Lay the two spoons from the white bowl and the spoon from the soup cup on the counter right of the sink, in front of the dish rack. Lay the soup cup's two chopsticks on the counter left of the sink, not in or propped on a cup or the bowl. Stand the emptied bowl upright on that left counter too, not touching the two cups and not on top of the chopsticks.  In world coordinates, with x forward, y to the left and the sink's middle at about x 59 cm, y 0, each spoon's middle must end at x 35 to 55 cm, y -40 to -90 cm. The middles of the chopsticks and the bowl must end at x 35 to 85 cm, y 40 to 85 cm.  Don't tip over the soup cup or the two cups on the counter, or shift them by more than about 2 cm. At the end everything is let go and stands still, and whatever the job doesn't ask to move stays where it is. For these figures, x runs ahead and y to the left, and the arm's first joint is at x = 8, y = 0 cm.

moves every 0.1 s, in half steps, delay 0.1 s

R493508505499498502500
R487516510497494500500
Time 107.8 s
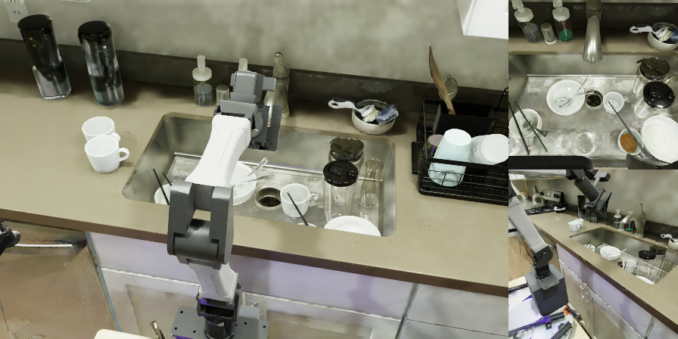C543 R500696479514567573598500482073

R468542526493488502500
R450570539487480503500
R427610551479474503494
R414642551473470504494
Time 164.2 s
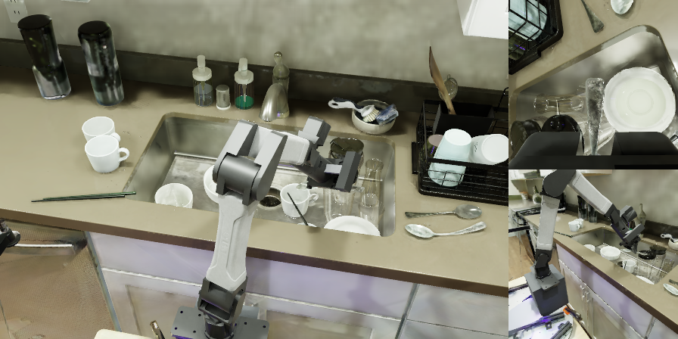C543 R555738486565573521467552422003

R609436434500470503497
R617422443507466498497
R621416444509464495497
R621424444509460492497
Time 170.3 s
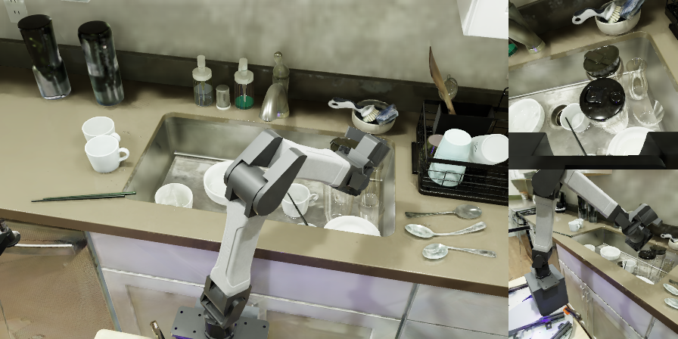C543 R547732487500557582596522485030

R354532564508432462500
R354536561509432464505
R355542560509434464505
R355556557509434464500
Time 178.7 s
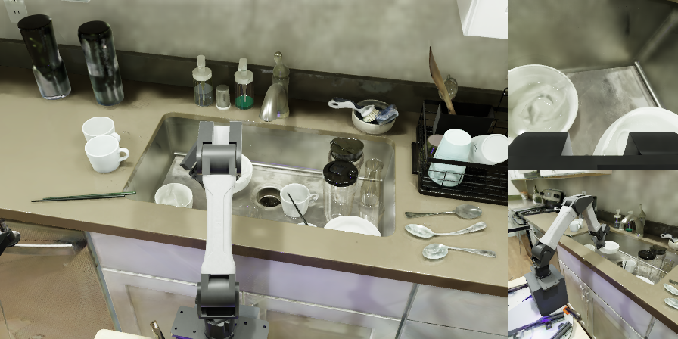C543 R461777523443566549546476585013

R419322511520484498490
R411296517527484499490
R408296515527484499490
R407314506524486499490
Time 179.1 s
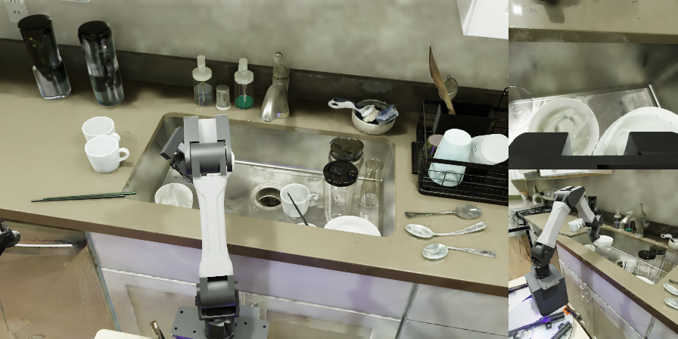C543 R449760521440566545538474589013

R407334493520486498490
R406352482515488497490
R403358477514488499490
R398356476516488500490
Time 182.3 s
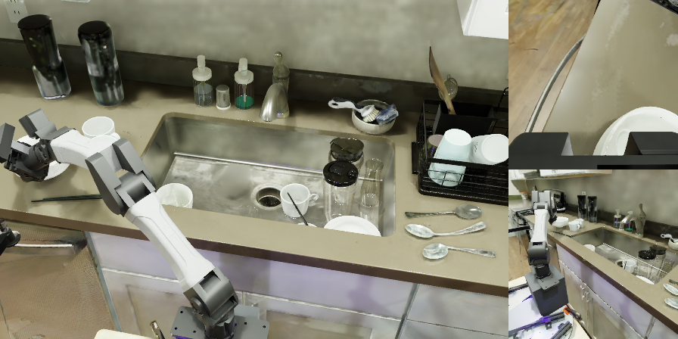C543 R350739494422560517497469595013

R512518502497506497490
R507510501
R504500501
R503494503
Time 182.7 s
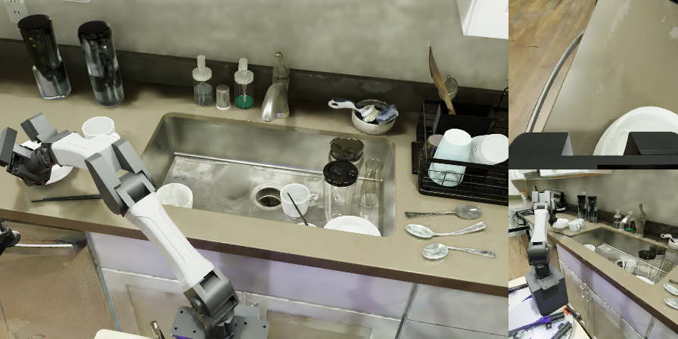C543 R351742494423561517498470596013

R502494501
R500494500
R500494500
R500494500
R500494500
R500494500
R500494500
R500494500
R500494500500500500532
R498494499500500500532
R500496497500500500528
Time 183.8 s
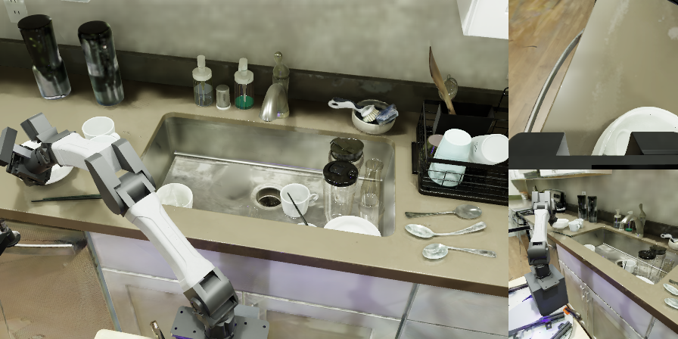C543 R350740495422560519499469595027

R504512493494500498507
R507542488489500494500
R509558486488500490500
R509558486488498490500
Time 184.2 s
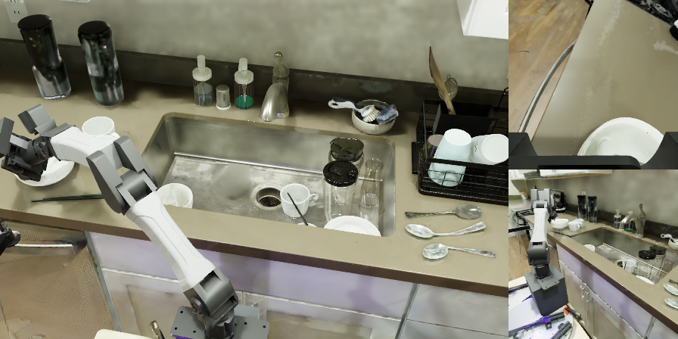C543 R350733496421557521500465594045

R506554489489498491500
R504536493491498495500
R502518494493498496500
R508474494
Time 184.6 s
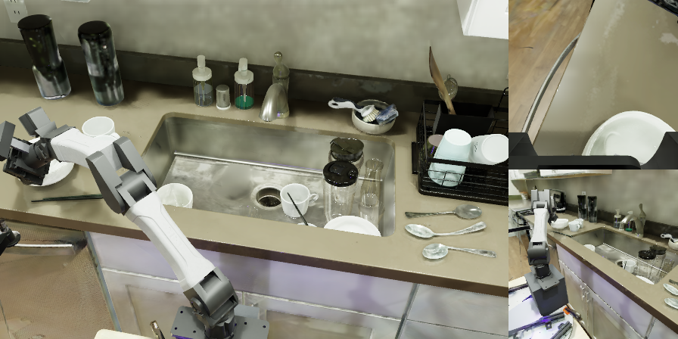C543 R351738495423561519499468595045

R510430498
R524400502
R539374506504498508500
R555370512508500509514
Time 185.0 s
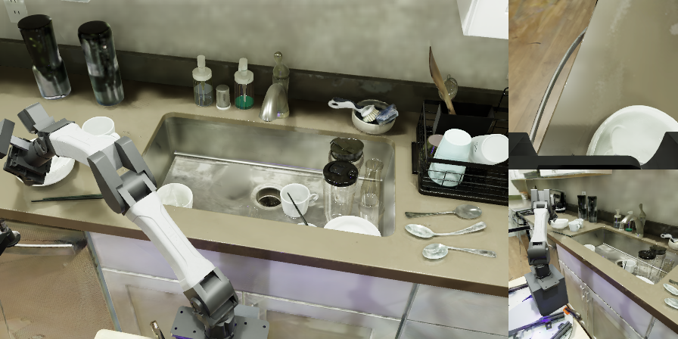C543 R354735493426565516497473596045

R558362514511500512514
R550388508510498510523
R539428496505496507513
R523470491500494503508
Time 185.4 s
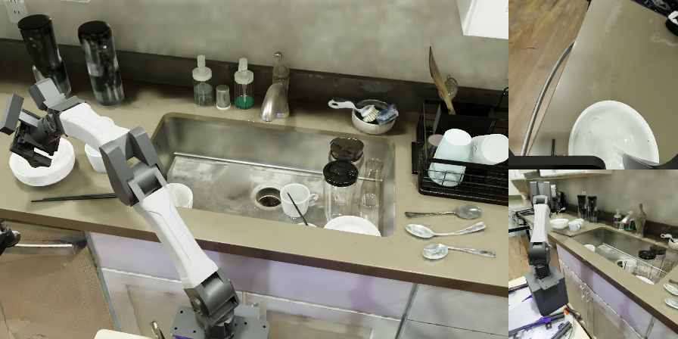C543 R362716496423561520501469595075

R515492489
R510490490
R511488493
R511486493
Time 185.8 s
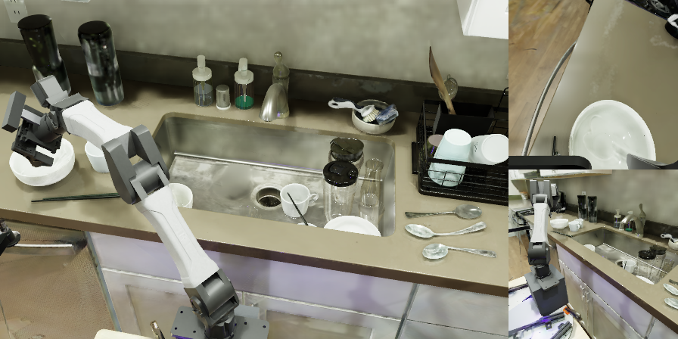C543 R363717495423561519499470595075

R511486493
R508482496
R504478498
R503480500
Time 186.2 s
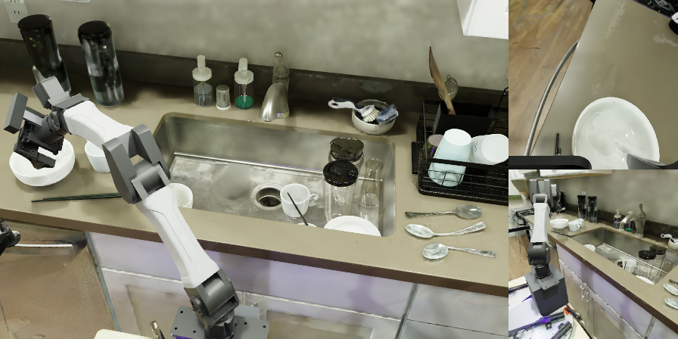C543 R364717495423562517498471596075

R501488498
hold
R500506500
R500508500
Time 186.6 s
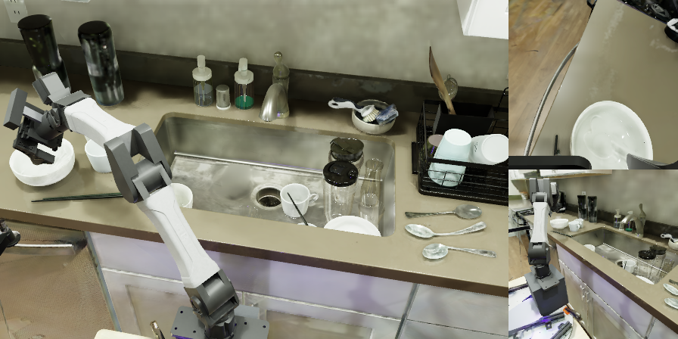C543 R364714494422560518498469595075

R499508502
R499508502
R499506502
R499506502
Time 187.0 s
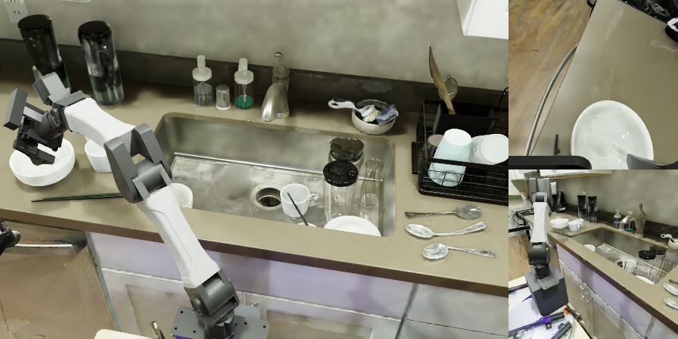C543 R364714494422560518498469595075

R499506502
R499506502
R499506502
R499506502
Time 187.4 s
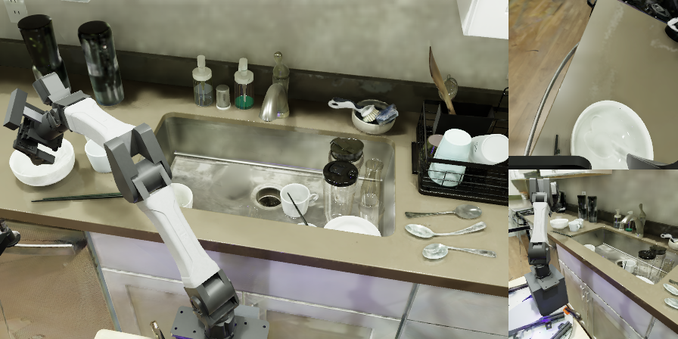C543 R364714494422560518498469595075

R499506502
R499506502
R499504502
R499504502
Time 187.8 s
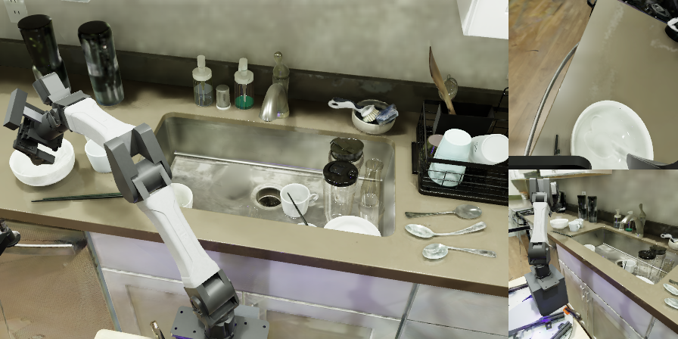C543 R364714494422560518498469595075

R499504502
R499504502
R499504502
R499504502
R499504502
done
